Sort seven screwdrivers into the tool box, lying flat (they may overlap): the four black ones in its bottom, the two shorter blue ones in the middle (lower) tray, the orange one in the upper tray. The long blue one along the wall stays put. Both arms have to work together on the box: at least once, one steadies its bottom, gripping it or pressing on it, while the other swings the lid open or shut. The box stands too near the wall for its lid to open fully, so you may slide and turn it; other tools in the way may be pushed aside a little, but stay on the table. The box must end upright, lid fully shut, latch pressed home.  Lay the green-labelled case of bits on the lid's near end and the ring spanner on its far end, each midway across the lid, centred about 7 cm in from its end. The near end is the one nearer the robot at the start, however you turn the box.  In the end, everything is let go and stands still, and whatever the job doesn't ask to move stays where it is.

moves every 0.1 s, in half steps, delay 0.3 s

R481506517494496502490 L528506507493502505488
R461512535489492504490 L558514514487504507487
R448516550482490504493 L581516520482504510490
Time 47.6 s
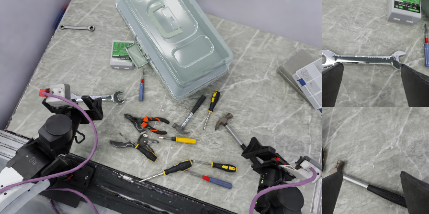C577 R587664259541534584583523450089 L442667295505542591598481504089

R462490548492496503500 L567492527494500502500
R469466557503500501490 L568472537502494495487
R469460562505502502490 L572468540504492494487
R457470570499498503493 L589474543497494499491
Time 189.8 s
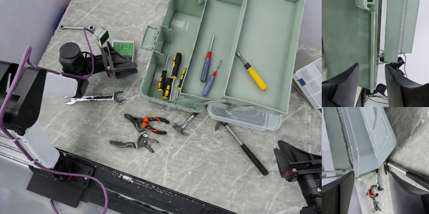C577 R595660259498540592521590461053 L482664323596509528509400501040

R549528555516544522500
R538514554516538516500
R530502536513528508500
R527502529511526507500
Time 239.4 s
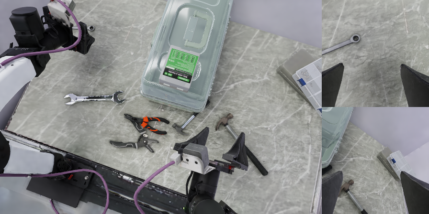C577 R542630267526500596574436480089 L434664353538552577590499457088

L471528538516522492500
L477512538519522493500
L485496537523522492500
L489494534521522493500
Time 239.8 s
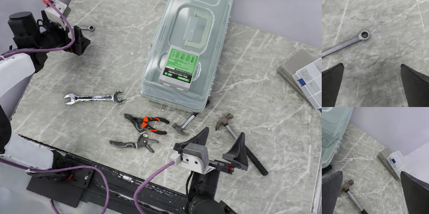C577 R542630267526500596574436480089 L427674357542550575588497453088

L487500528519520493500
L490502520515518495500
L496498518515518495500
L498494518513516495500
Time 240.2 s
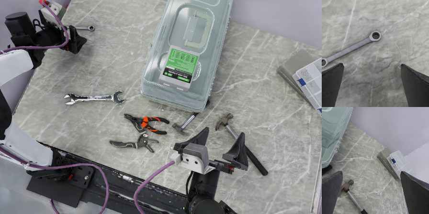C577 R542630267526500596574436480089 L422678361546547576586498450088

L497492516513516495500
L496494514511514494500
L494498513511514494500
L497498510511514494500
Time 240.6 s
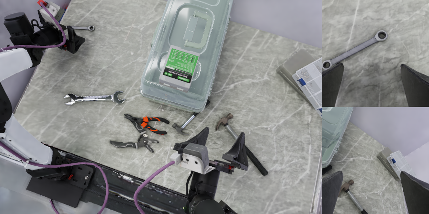C577 R542630267526500596574436480089 L420680363548545576585498448088

L502494506509514495500
L506490504509514495500
L508486504509512495500
L508488504509512495500
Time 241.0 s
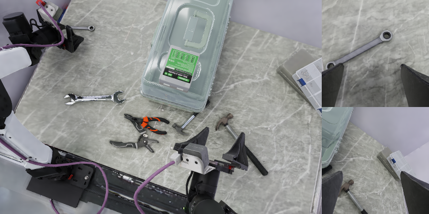C577 R542630267526500596574436480089 L418681365548544576585499447088

L507490502509512495500
L507492502507510495500
L504494501505508496500
L504494501503506497500
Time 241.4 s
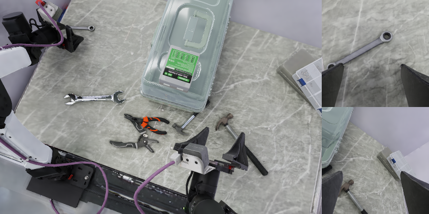C577 R542630267526500596574436480089 L419681365550543576584499445088

L504496501
hold
hold
hold
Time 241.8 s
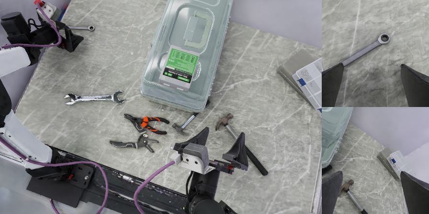C577 R542630267526500596574436480089 L419680365554540575582499442088

hold
L499512528
L500520549
L500522553
L505534538
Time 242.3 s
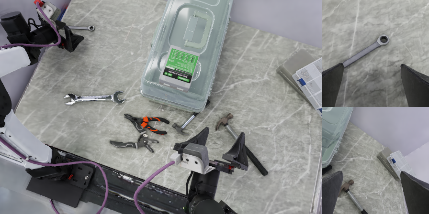C577 R542630267526500596574436480089 L419679366554539574581499441088

L507536525494496500500
L507528521
L509528514
L507526508
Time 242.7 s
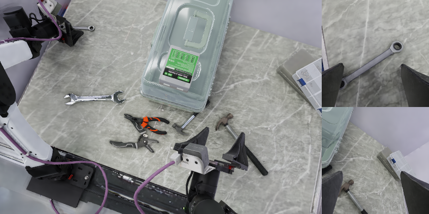C577 R542630267526500596574436480089 L417683373554538575581500441088

L505522507
L504520505
L504520501
L505526496494496500500
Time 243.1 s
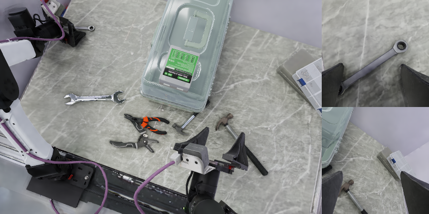C577 R542630267526500596574436480089 L418687375555539574581499441088

L506530492489494500500
L506534487487494498500
L506534487487494498500
L506534487487494498500
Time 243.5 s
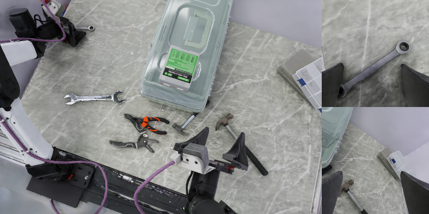C577 R542630267526500596574436480089 L418688376555537575581501441088

L506534487487494500500
L506534487487496500500
L506534487487496500500
L506534487487494500500
L506534487487494500500
L506534487487496500500
L505532485487496500500
L505532485487498500460
L505532485487498500460
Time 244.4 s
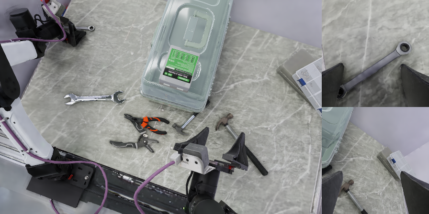C577 R542630267526500596574436480089 L418688376554537575581500442088

L505532483487498500460
L500532483487498500460
L498532484487498498460
L500532481487498498468
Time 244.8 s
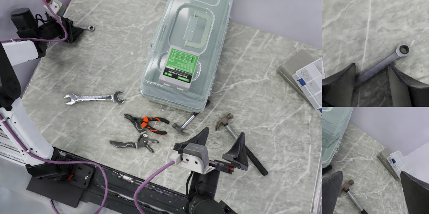C577 R542630267526500596574436480089 L419688376554537576581500442049

L500532481486498496488
L498530482487498498489
L498530482487498498489
L498530482487498498489
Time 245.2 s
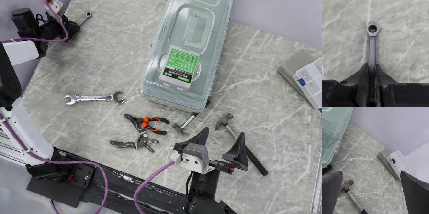C577 R542630267526500596574436480089 L419688377554537576581501441012

L498530482489498498490
L498528482489498498490
L498530482489498498490
L500530481487498498490
L500532481487498498490
L500532481487498498490
L498530482487498498490
L498530482487498498490
L502484487492498501490
L506438494498500501490
L540408492500504500490
L570378494504506499490
L602356500509510497490
L583360507518510496490
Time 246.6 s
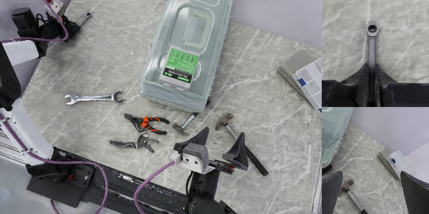C577 R542630267526500596574436480089 L419688376554539575581500442012

L583344513524508496490
L545362518526504495490
L555350519528502494490
L540360522530502494490
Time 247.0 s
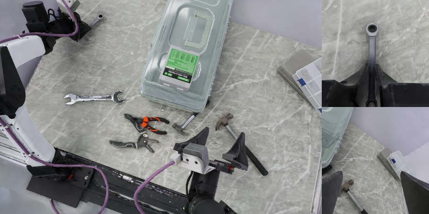C577 R542630267526500596574436480089 L434682372558545568578494438012

L569340522532506493490
L557346524534506494490
L537356527534504494490
L552336528536504494490
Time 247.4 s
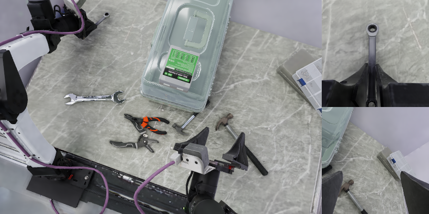C577 R542630267526500596574436480089 L441677371558546567578492438012

L537342532536504494490
L528346532536502494490
L520352531538504493490
L545336526537504491490
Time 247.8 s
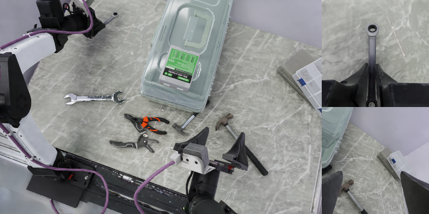C577 R542630267526500596574436480089 L449674370560546565576491436012

L541344526537504491490
L537344527538504493490
L525350527540504492490
L508360529538502493490
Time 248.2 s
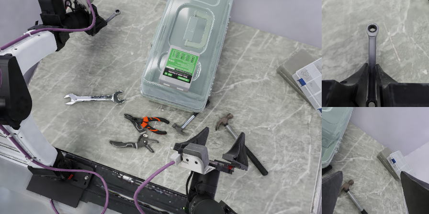C577 R542630267526500596574436480089 L452671371560546565576491436012

L537338527537504491490
L537338527537504491490
L535346526537504491490
L560346513533508491490
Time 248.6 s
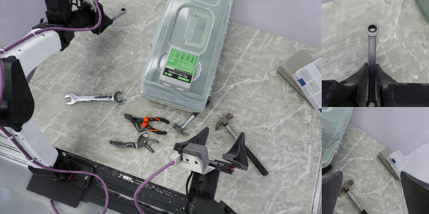C577 R542630267526500596574436480089 L457668371562545564575491434012

L586348508528508490490
L575360508526508491490
L591348504528510488490
L594346501526508489490
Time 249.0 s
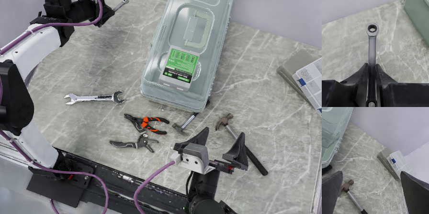C577 R542630267526500596574436480089 L462658373563540566574494433012

L565362505524504489490
L574350506526504489490
L577370501521506488490
L585374500519506489490
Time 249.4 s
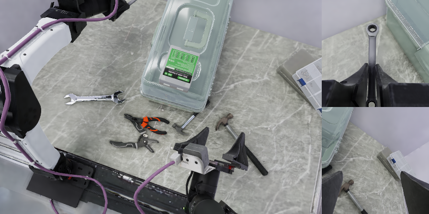C577 R542630267526500596574436480089 L476648373568536564570495429012

L590380502519506489490
L565414503516504490490
L563444505512504492490
L568458508509504490490
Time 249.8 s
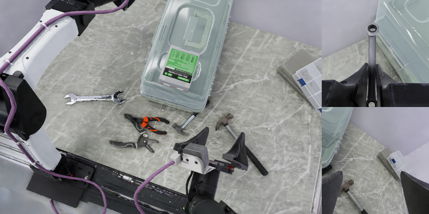C577 R542630267526500596574436480089 L488634373571531564568498426012

L582452511511504490490
L563446512513502489490
L575442503515504488490
L578442504517504488490
